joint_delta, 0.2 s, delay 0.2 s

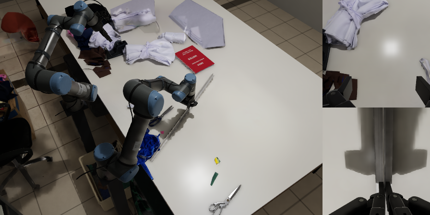R joints -69 -125 -90 -51 90 -184, 685 -175 40, 7 3 -100, -43 90 0, 4. L joints -45 -54 -111 -86 71 41, 371 363 418, 46 -2 -89, 0 -100 2, 88. Camera -142 -1137 1566, 33 54 -77, 85 -53 0

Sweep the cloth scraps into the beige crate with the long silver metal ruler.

R506503496502499514496
